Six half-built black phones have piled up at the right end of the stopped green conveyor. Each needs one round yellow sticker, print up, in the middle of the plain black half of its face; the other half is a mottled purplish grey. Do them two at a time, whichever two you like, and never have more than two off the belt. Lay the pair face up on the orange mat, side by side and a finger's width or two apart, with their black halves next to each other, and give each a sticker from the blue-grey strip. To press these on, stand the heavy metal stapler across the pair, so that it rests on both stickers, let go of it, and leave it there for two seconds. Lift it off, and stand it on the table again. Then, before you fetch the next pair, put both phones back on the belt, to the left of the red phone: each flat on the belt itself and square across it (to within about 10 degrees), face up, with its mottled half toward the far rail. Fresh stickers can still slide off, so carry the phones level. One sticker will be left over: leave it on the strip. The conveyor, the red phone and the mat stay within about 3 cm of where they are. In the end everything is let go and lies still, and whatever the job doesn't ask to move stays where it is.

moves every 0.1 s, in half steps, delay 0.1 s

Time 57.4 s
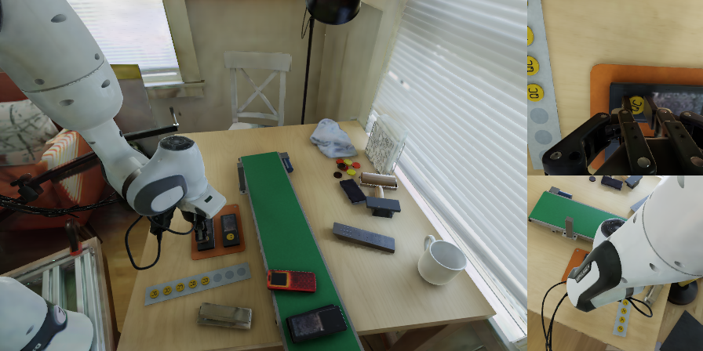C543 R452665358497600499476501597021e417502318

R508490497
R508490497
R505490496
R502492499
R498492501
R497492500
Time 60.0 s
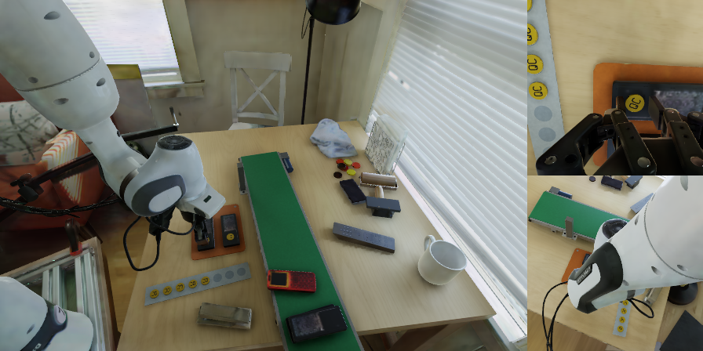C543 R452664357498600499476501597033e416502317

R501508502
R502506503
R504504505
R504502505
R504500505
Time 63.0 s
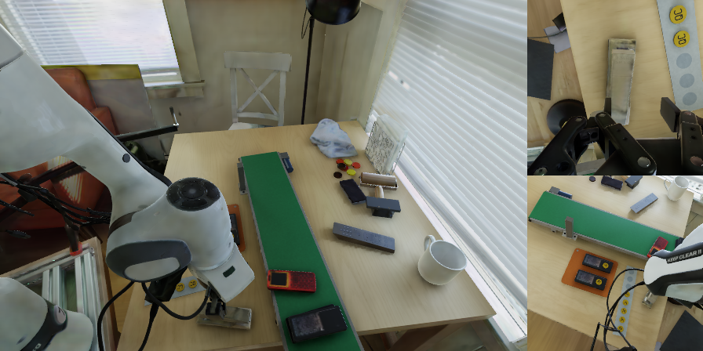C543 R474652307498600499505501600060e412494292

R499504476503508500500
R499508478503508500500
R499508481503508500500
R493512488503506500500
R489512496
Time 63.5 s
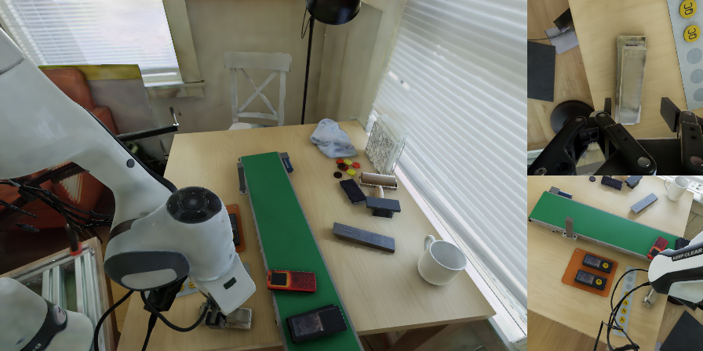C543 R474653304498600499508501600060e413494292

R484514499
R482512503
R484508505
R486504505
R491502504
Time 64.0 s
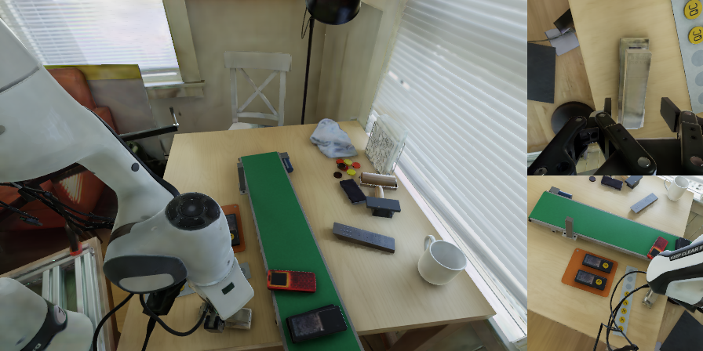C543 R473655304498600499508501600060e414495293

R491500504
R492500503
R492498503
R495498504
R498496504
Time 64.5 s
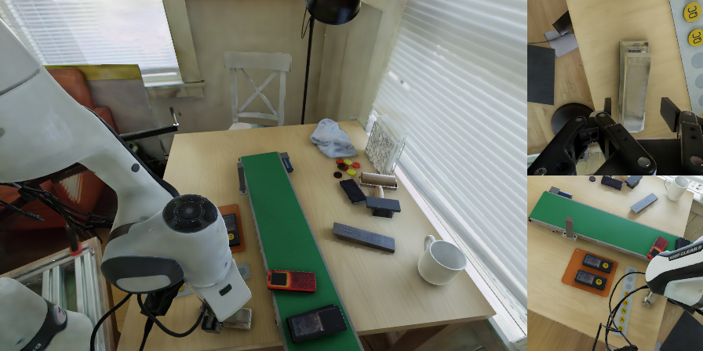C543 R472656304498600500509500600060e414495294

R500496503
R500496503
R501496502
hold
hold
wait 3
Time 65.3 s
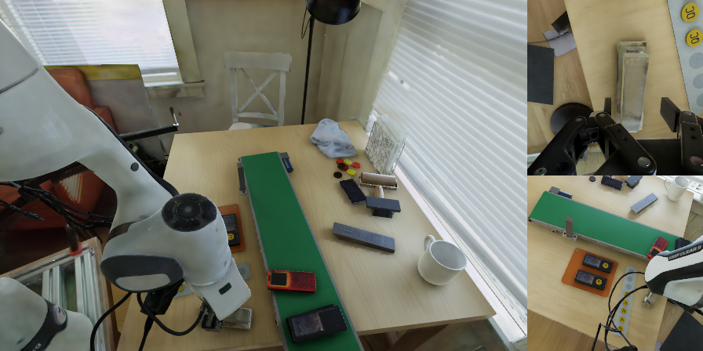C543 R473655304499600500509500600060e414495294

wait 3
R492506499498502501500
R484510499500506500500
R487516500
R493522500
R498534501
R503548500
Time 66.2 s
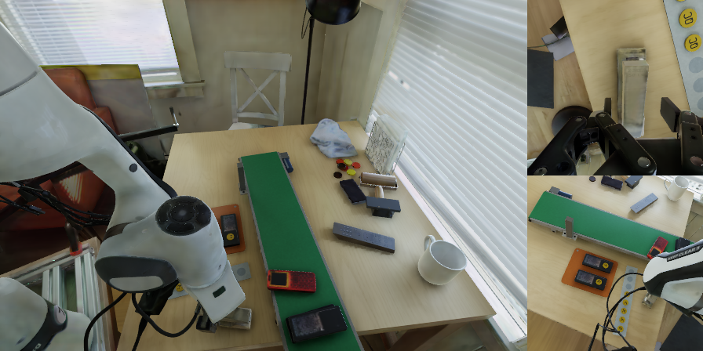C543 R470657305498600502512498599060e415495294

R504554495
R507556492
R510546493
R514538495
R513528498
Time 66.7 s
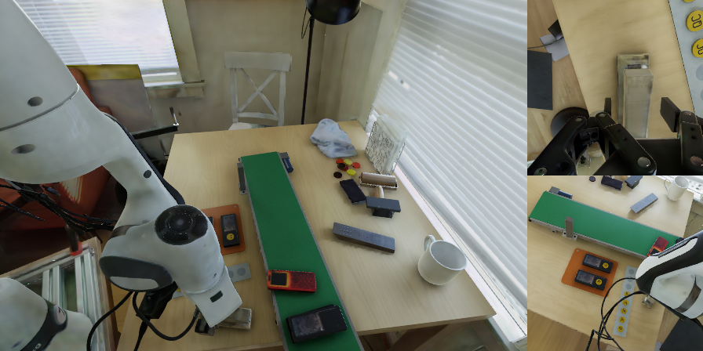C543 R469662304499600501512499599060e420498298

R514522499
R513518500
R513516500
R510516500
R510516500
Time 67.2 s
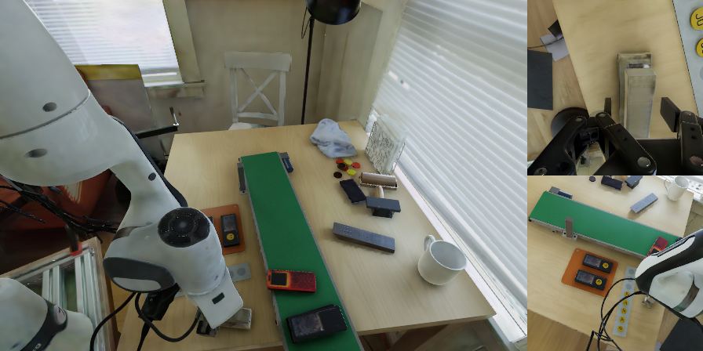C543 R469663304499600501512499599060e422499298

R509516498498498501460
R507512500498498501460
R504508499498500501460
R503502500500500500469
R500498500500500500479
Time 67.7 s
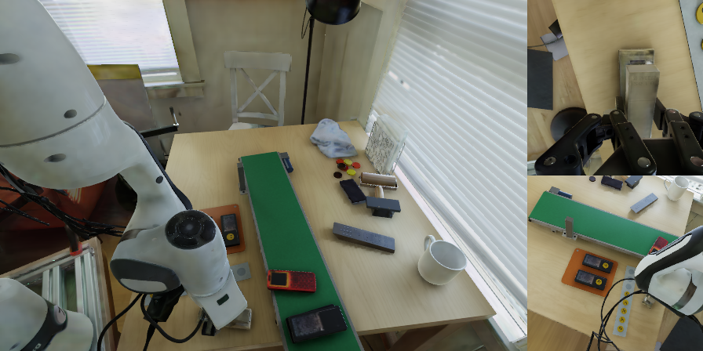C543 R471666304498600500511500599029e425500299

R498496501500500500486
R498496501500500500486
R498496501500500500486
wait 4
R498484501
R498472501
R498454501
R495436504
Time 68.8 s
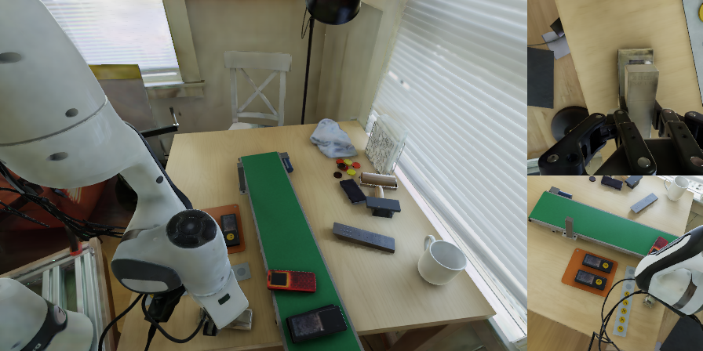C543 R471665303498600499510501599029e423499299

R491436522503500500490
R485444536504498499490
R478460564506494501490
R473474582504492502490
R478484571501494502490
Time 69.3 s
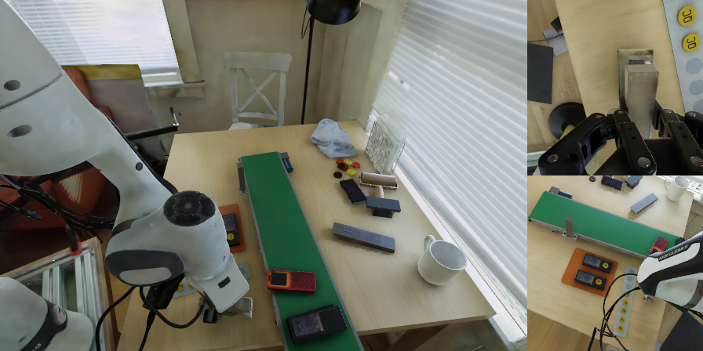C543 R471657310499600499506501600029e416496298

R479488580501494502490
R483490585501494502490
R485490591501492502490
R487490597501492502490
R487492600501492502490
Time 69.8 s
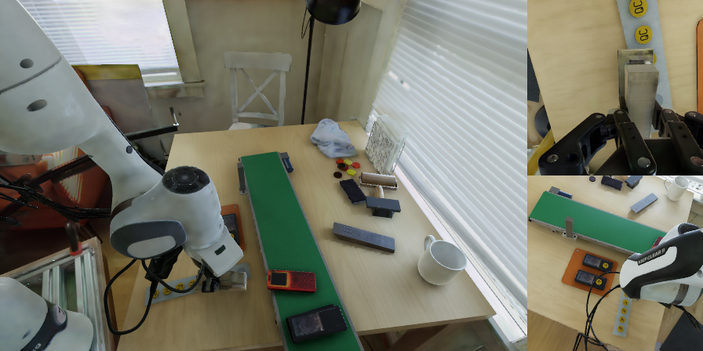C543 R467657325499600500499500600029e413496301

R490496597498494501490
R490498597498494501490
R490502597497494502490
R490504594497494502490
R492504590497492502490
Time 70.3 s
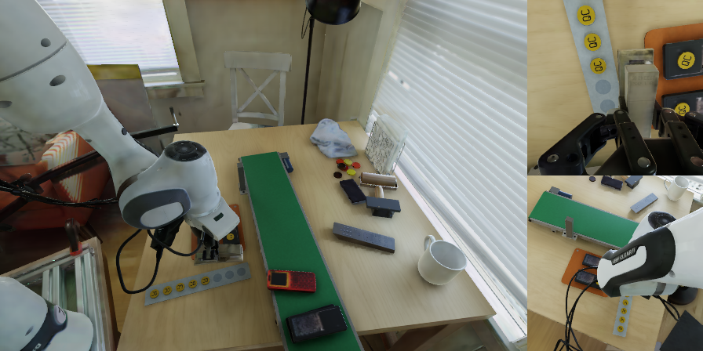C543 R464655343499600501493499600029e412497306

R493504582497494502490
R495504571497494502490
R498504554
R498510541498496501490
R499516533
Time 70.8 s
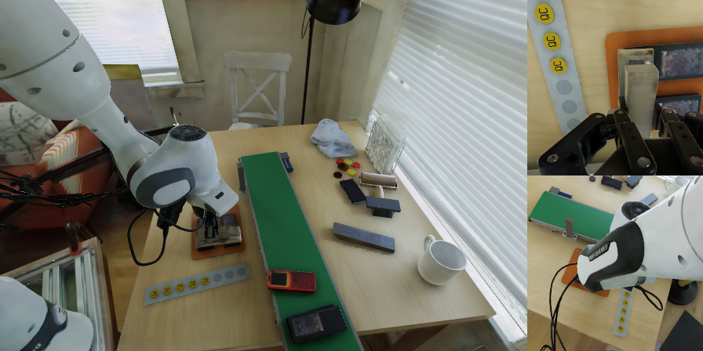C543 R463656355499600501487499599029e413498311

R500518527497498502490
R502518526
R501516524498498501490
R500516517
R500518510
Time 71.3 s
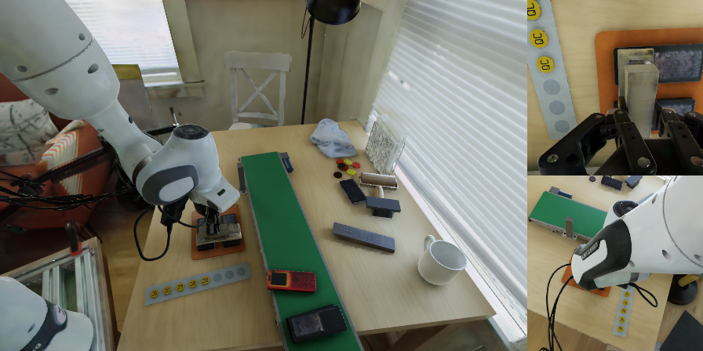C543 R462658358498600500485500599029e414500315

R501518504
R502512506
R503508508
R504504509
R506502511
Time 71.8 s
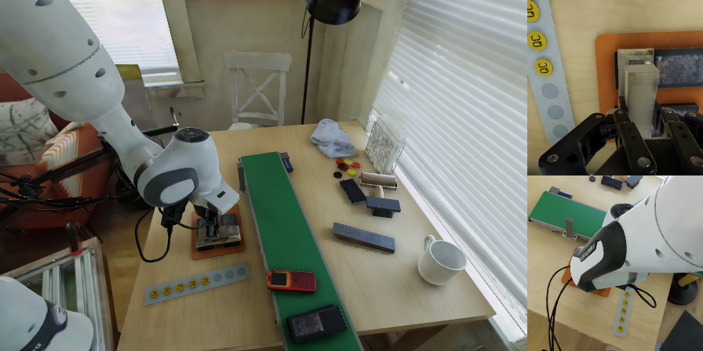C543 R461660357498600499484501599029e415501316

R506502511
R506502508
R504502505
hold
hold
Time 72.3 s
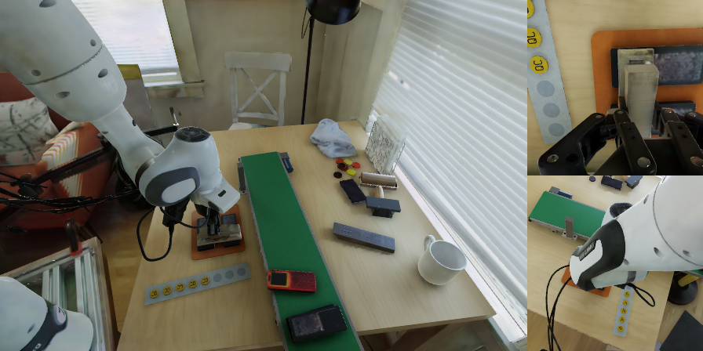C543 R462661359498600500484500599029e416501316

hold
hold
hold
hold
hold
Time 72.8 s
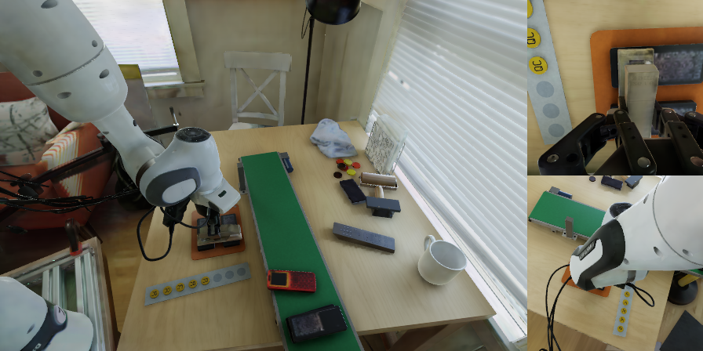C543 R462661359498600500485500599029e416502317

R499500498500500500527
R499500498500500500527
R499500498500500500527
R498500497500500500517
R496500495500500500507
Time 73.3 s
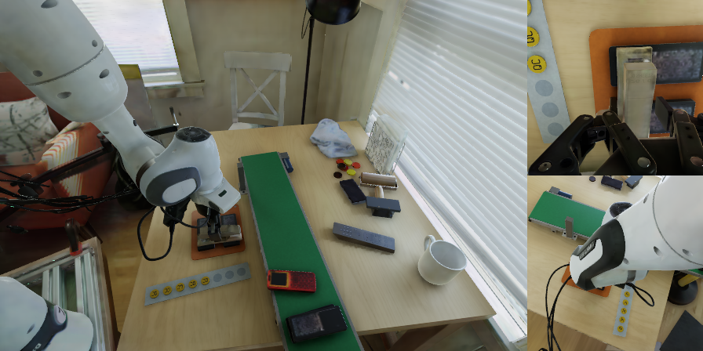C543 R463661359499600500485500599057e416502317

R496500495
R496500495
R496500495
R496500495
R498500497
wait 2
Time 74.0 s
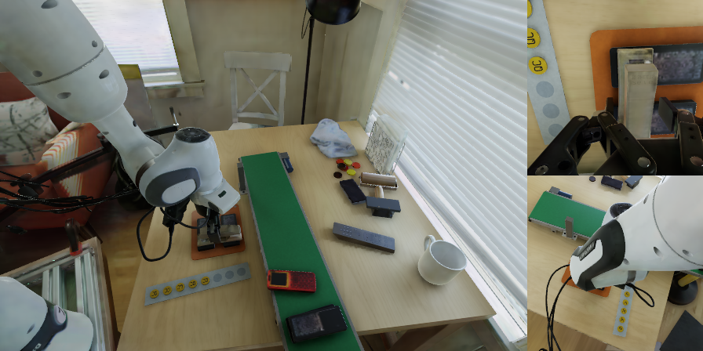C543 R462661359498600500485500599056e416501317

hold
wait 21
R499500498498500501460
R499500498498500501460
R499500498498500501461
R499500498498500501473
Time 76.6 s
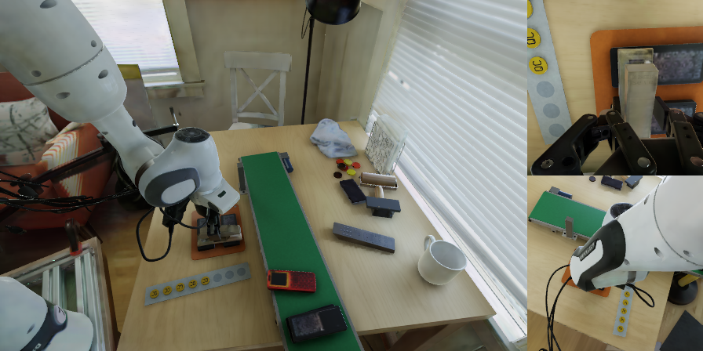C543 R462661359499600500485500599032e416501316

R497500500498500501483
R497500500498500501486
R497500500498500501486
R498500501498500501486
R500500500
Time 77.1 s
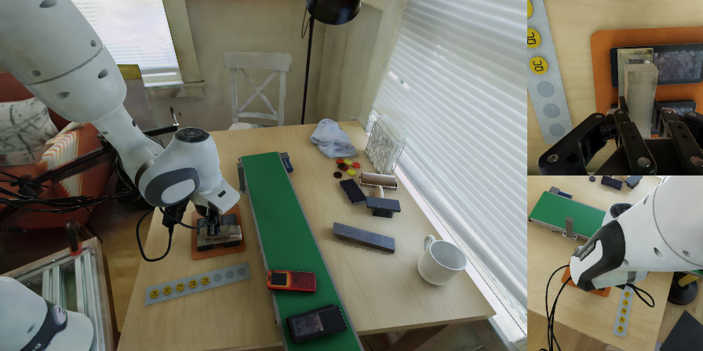C543 R462661359499600500485500599029e416501316

hold
hold
hold
R500488500
R500476500
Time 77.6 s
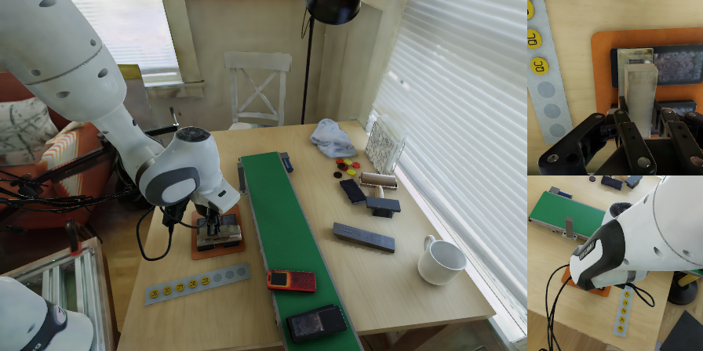C543 R462660358498600499485500599029e415501316

R501460502
R505444504
R506450505
R508460504504502495490
R508474487504506495490
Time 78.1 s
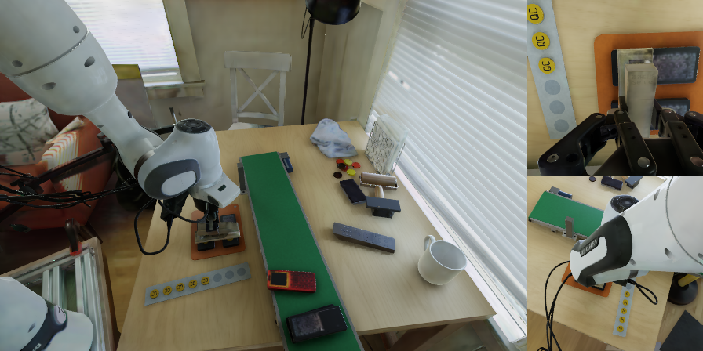C543 R462655359496600499484501599029e413499313

R509486471502508496490
R513490443502512496490
R518490424502514496490
R520488433504512495490
R522486426505510494490
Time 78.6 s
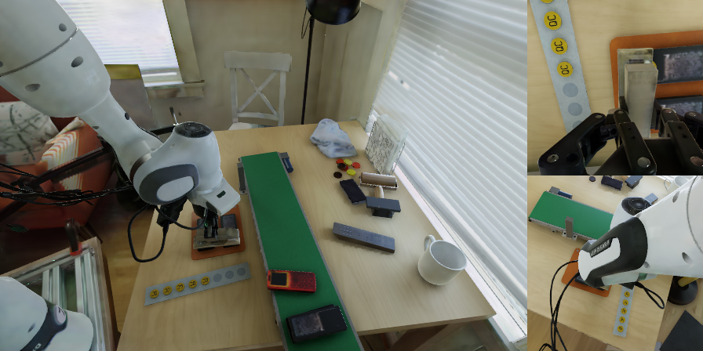C543 R462655349495600497491502600029e412497309

R524486422504508492490
R527486418506506491490
R529486411506506491490
R529486409506508491490
R529486409506506491490
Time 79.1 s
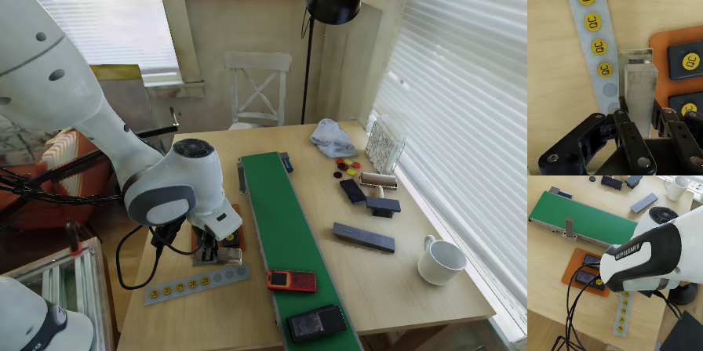C543 R465655334495600497499503600029e412496303

R529490409506506491490
R529494409506506491490
R529496411506506491490
R530508416506508491490
R530516426506508491490
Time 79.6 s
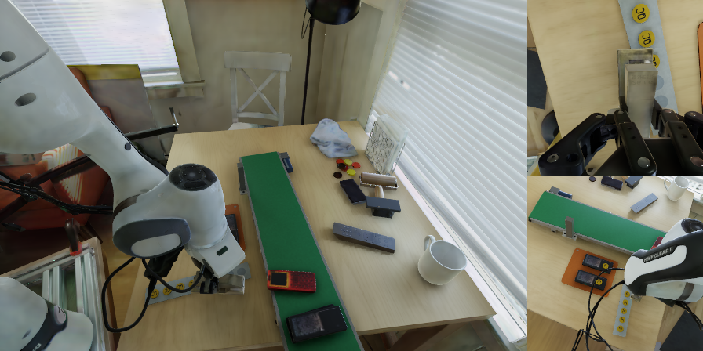C543 R467656316494600498505502600029e413495298

R528520437503508490490
R526522448501506492490
R525528459501504492490
R526528468501504492490
R525528474500502490490
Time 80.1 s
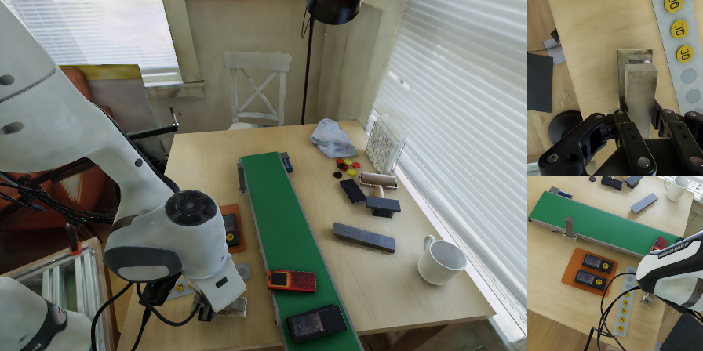C543 R468659307494600501510500600029e416496297

R526524478498502491490
R526522481498502491490
R526516485498502491490
R526516491500500493490
R524518495500500493490
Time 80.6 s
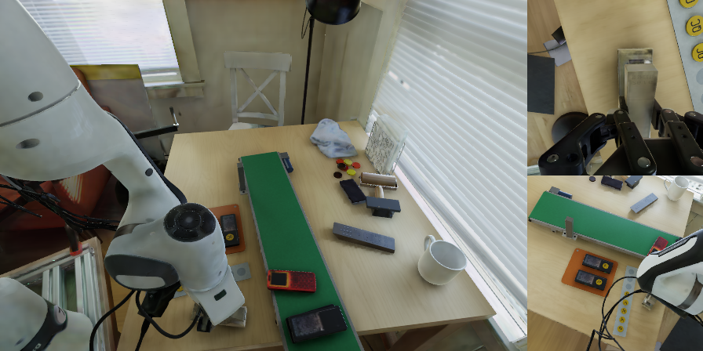C543 R468662304495600500512501599029e420498298

R522518499501500492490
R523516498500500490490
R524512495498498491490
R524508495498498491490
R525506497498498491490
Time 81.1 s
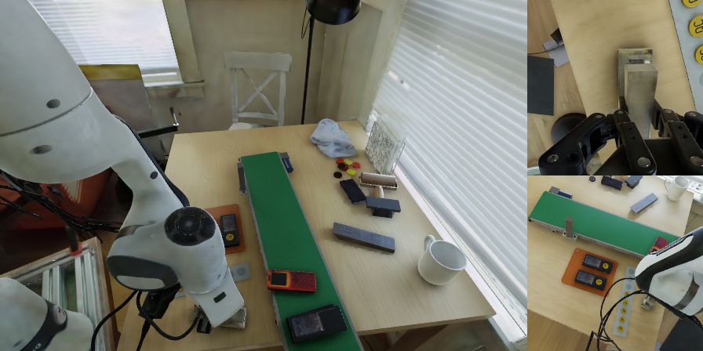C543 R467664305495600500512500599029e422499299

R525504497498498491490
R525504497500498493490
R520504497500500493490
R513504498
R508502497
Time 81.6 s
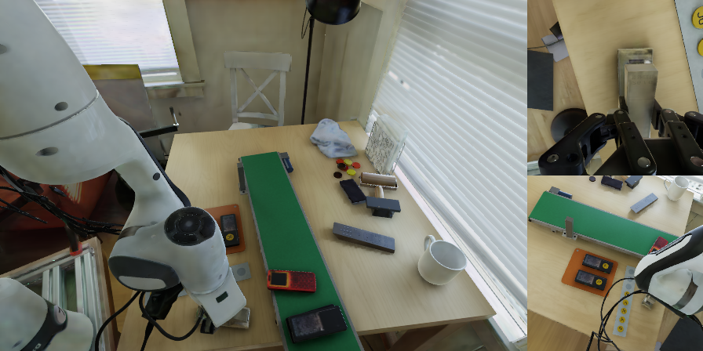C543 R470664304498600500511500599029e423499300

hold
hold
hold
hold
R498498501501500502530
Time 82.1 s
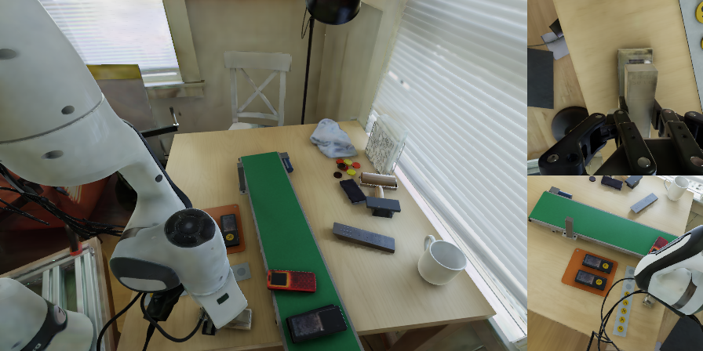C543 R471665304499600500512500599029e424500300

R498498501501500502530
R498498501500500500529
R496498501501500502519
R493500500501500502510
R493500500
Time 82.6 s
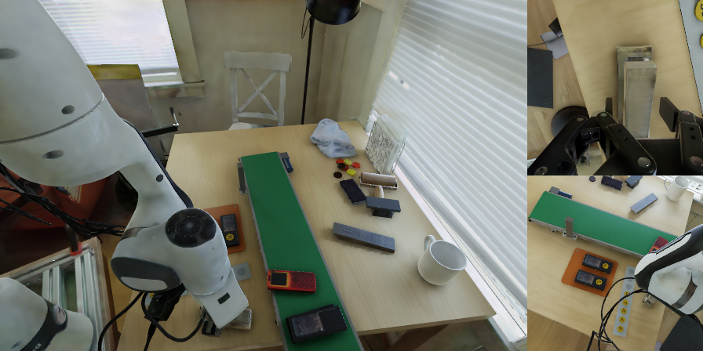C543 R471665304499600500512500599058e424500300

R494498499
R494498499
R494498499
R494498499
R494498499
R496498501
R497486500
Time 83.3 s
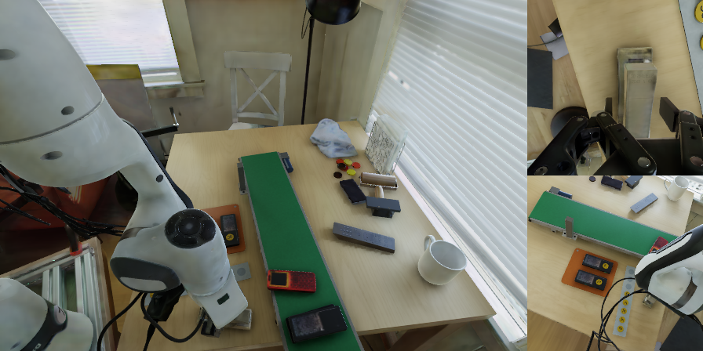C543 R471665304498600500512500599058e423499299

R498474501
R500456500
R500442500
R497448510499490498500
R494456519499480498500
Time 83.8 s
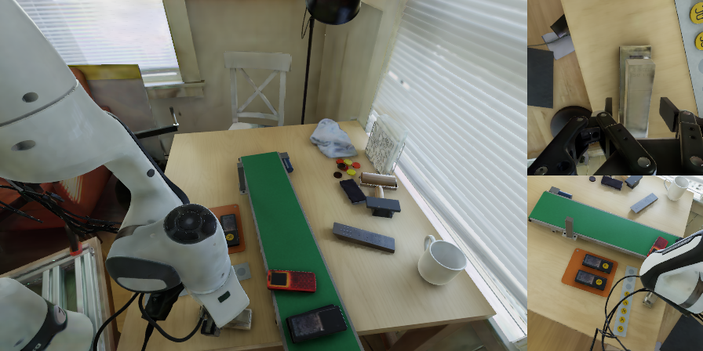C543 R472658304498600501509500600058e418497297

R492474536499468498531
R495486546499460498531
R497496557497452500528
R500502564497446500518
R504502569497444500508
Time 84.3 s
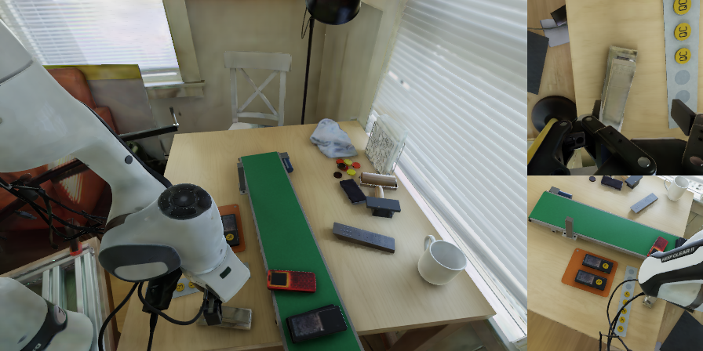C543 R470655312498600501484499599089e412494295

R508504571497444500500
R511506572497444500500
R512508570496444501500
R514510572494444499500
R514514572494444499500
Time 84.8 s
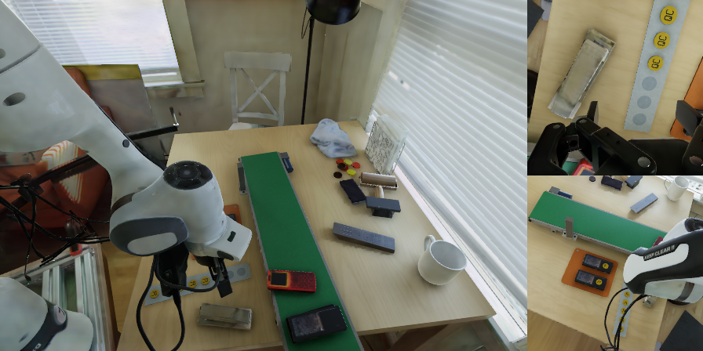C543 R469653325498600501451498587088e411495298

R512516573494444499500
R512520573494444499500
R512520573494444499500
R513520575496444501500
R513520575496442501500
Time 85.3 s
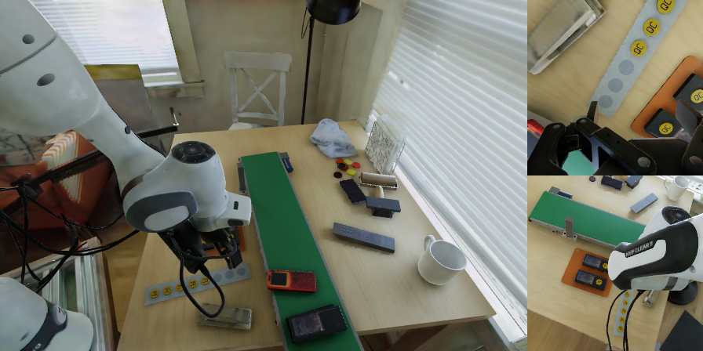C543 R470653338499600501425499566088e412496302

R513520575496442501500
R512520576494444499500
R512522576494444499500
R510522577494444499500
R511524579494444499500
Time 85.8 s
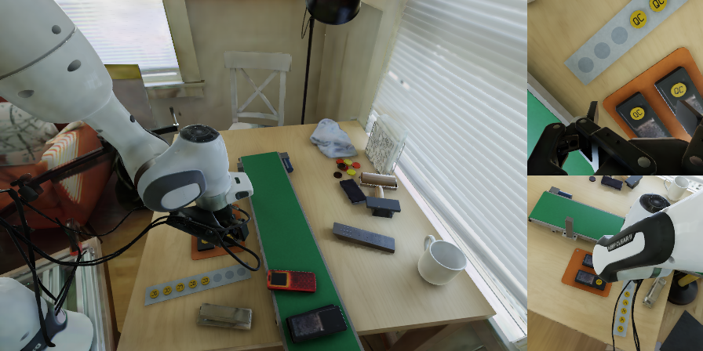C543 R470652351499600500407499536088e414497306

R511524579496444501500
R509524580497442500500
R510536574497442500500
R510548570496444498500
R510564554494450499500
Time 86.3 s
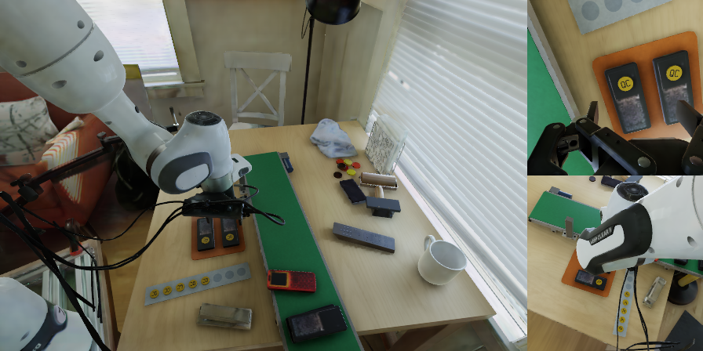C543 R470653363500600500400500502088e417500311

R509574543496458501500
R511572534497468500500
R512568526499478498500
R513562520500488497500
R512556516500492497500
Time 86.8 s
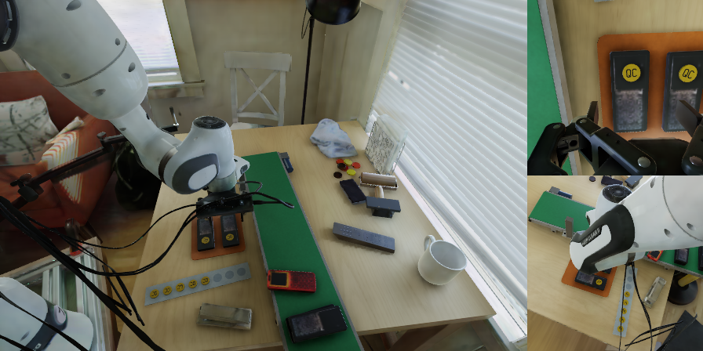C543 R470661367499600498401499484088e423504316

R511550514
R510546510
R511542504
R510540500
R510538500
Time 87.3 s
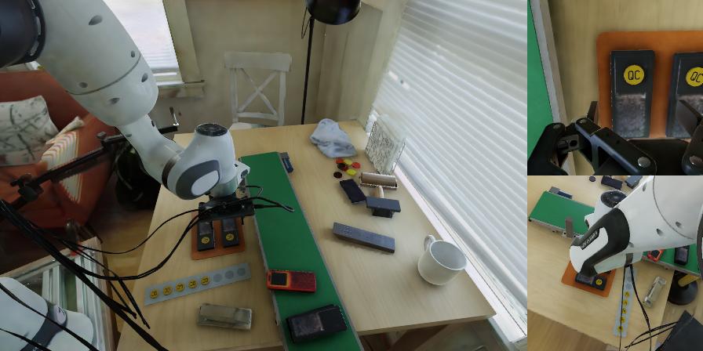C543 R470664367499600498402498483088e425507318

R510532500
R510530503
R509526506
R509526506
R509526506
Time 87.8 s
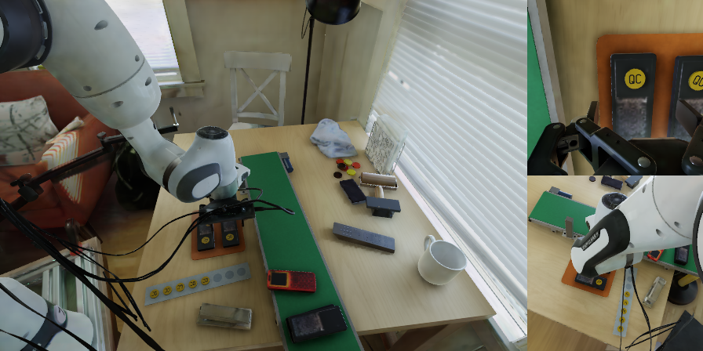C543 R470666367499600498402499482088e427508319

R508524504
R505518504
R504510505
R502502506
R501496504
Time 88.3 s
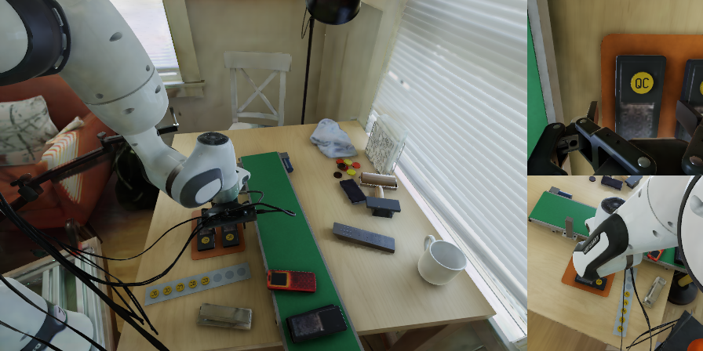C543 R471669367500600499402500480088e428510320

R500494503
R497494500
R496496498
R496496498
R498496497
